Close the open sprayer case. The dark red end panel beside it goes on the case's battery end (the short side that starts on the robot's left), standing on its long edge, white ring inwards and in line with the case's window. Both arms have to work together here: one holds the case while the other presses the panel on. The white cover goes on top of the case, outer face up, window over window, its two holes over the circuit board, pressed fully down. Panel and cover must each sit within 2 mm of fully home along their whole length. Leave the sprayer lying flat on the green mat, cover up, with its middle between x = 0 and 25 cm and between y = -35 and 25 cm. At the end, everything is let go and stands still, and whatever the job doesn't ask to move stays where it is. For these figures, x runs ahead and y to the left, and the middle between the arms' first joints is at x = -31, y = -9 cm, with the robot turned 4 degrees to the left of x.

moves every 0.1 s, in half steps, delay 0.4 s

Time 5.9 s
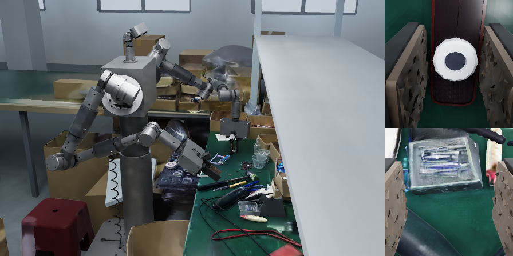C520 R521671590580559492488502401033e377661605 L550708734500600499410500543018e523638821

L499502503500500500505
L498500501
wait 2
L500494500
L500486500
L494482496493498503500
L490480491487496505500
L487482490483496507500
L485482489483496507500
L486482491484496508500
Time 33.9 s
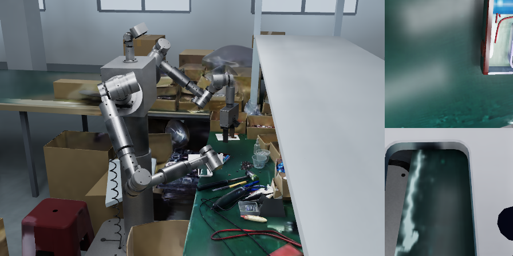C520 R511705676502565576600499498065e446662553 L542686722500600499456499410078e519646802

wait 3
R500492500
R500484500
R502478499
R502474499
R500470500
R500470500
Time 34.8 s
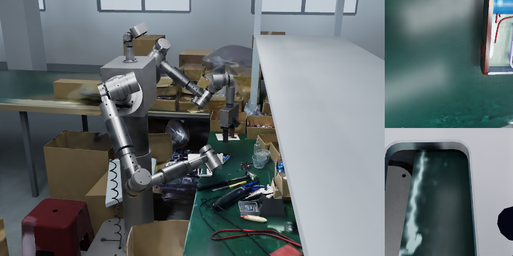C520 R510704676502565576600500498065e446662553 L542686722500600499456499410078e519646802

R504476505502512499490
R507482508504526499490
R507486508504530499490
R506484509504530499490
R506484510504530499490
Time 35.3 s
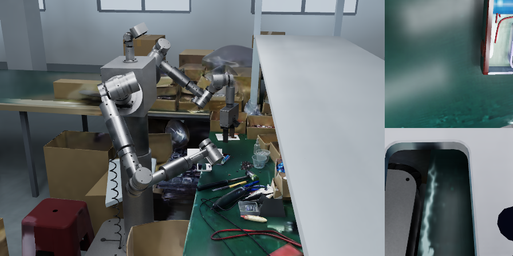C520 R510698677503565576600500496065e447661552 L542686722500600499456499410078e519646802

R506484509504528499490
R507484508504528499490
R508484510502530499490
R503490507502518499490
R499496503
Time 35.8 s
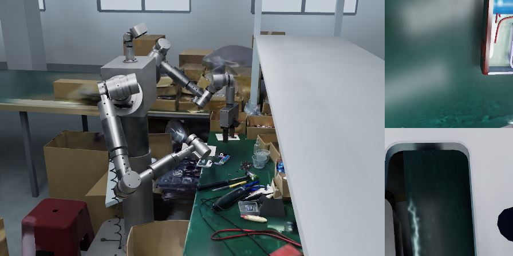C520 R512693679524562574595500469065e437663553 L542686722500600499456499410078e519646802

hold
hold
hold
R530508527e531516529
R583524596500504500490e587542595
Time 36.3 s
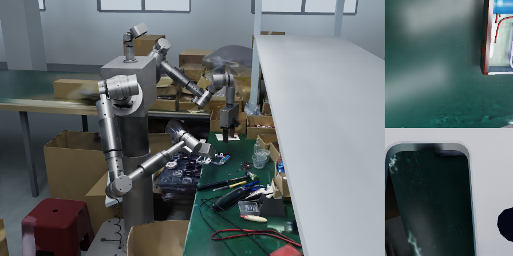C520 R513690681536560571589500455065e431667560 L542686722500600499456499410078e519646802

R605526663e624548651
R569512653499498496490e601530632
R524500577e546510563
R503498518
hold
hold
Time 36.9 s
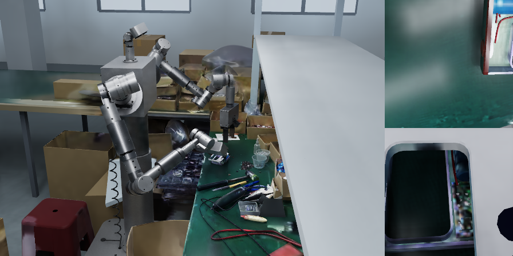C520 R530695701538561570588499452065e445673576 L542686722500600499456499410078e519646802

hold
R501506497
R501512497
R501518497
R501518497
R500516496
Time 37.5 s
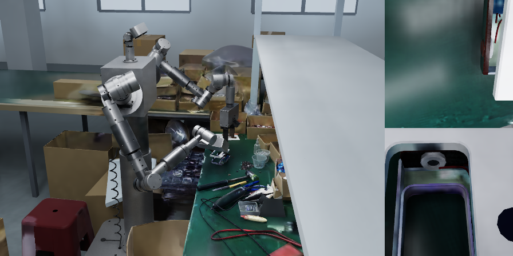C520 R531695707538561570589498454065e450674583 L542686722500600499456499410078e519646802

R499512496
R499512496
R499512496
R498514494
R498514494
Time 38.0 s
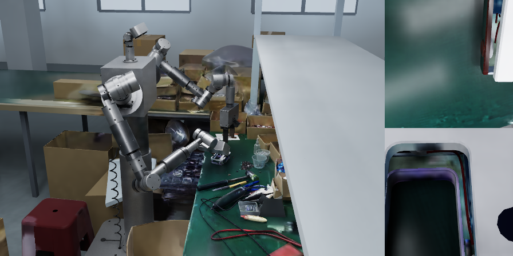C520 R532699706538560570588498453065e449675582 L542686722500600499456499410078e519646802

R499508498
R499510496
R497512497
R497512497
R498514494
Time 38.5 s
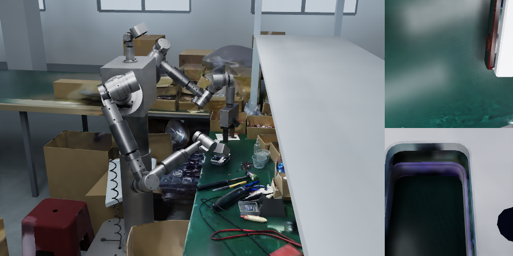C520 R531701706539559571588499453065e448675581 L542686722500600499456499410078e519646802

R498514494
R499510496
R497510497
R497510497
R499508496
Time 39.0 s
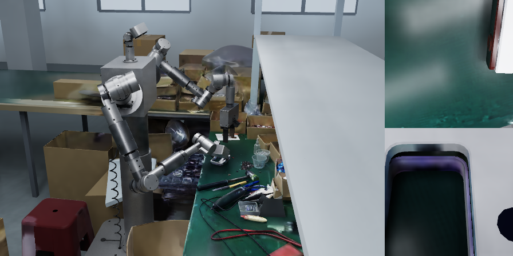C520 R531702705539559571588499453065e447675581 L542686722500600499456499410078e519646802

R500496500
R502486506
R501492504
hold
hold
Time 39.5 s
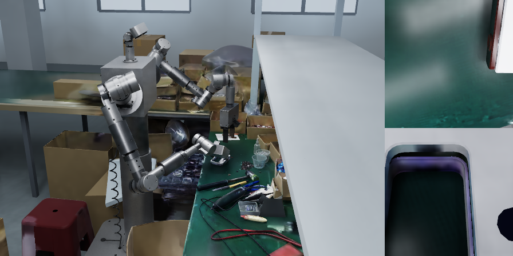C520 R531702705539559571588499453065e447675581 L542686722500600499456499410078e519646802

hold
R500500500500498500514
R500500500500498500514
R500500500500500500506
hold
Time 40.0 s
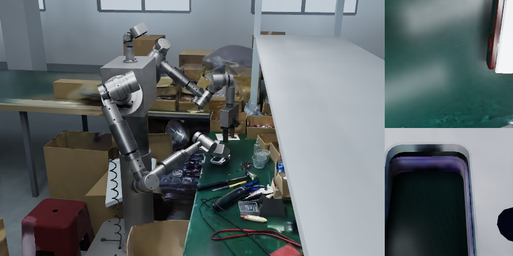C520 R531702706538560570588498453065e448675581 L542686722500600499456499410078e519646802

hold
hold
hold
hold
R499488498
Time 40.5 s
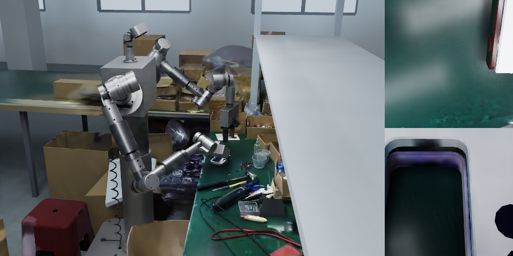C520 R531702705538560570588498453078e448674581 L542686722500600499456499410078e519646802

R499478498497500503500
R499472496
R498470494496498501500
R495474493496498501500
R496474491496500501500
R496474489495500504500
R496476489
R495476487496500501500
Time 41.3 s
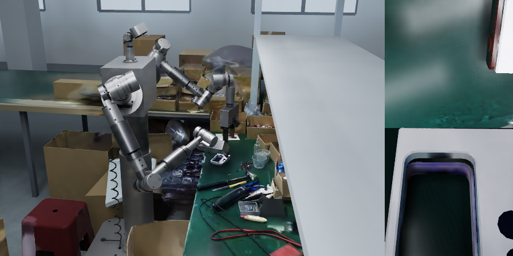C520 R530697705536563569589499455078e451674581 L542686722500600499456499410078e519646802

R494478485496500501500
R494476485496498501500
R493478483495498504500
R496488491
R499496498
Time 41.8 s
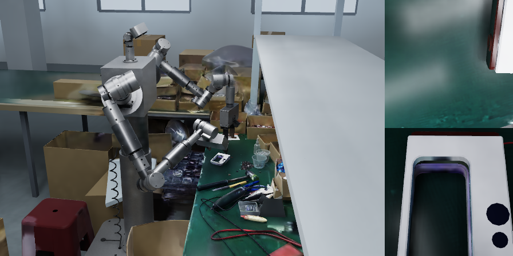C520 R528691701534567566589500455078e454673581 L542686722500600499456499410078e519646802

hold
hold
hold
hold
hold
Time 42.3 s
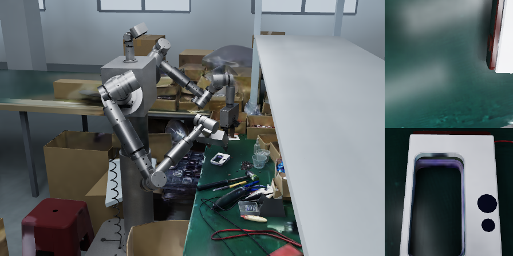C520 R528687699532569565590500455078e457672580 L542686722500600499456499410078e519646802

hold
hold
hold
hold
hold
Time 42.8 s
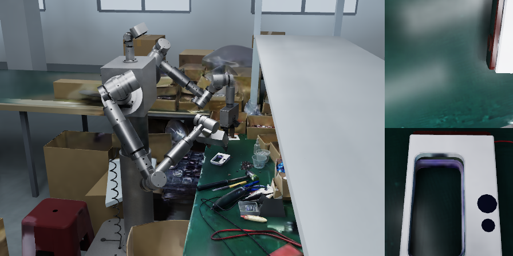C520 R528687699532569565590500455078e457672580 L542686722500600499456499410078e519646802

hold
hold
hold
hold
hold
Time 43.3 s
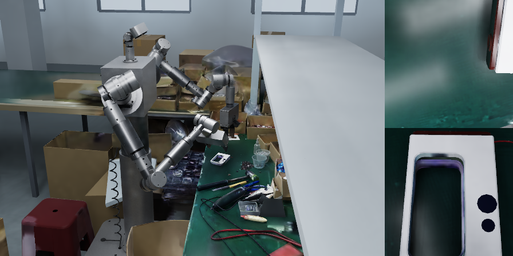C520 R528687699532569565590500455078e457672580 L542686722500600499456499410078e519646802

done
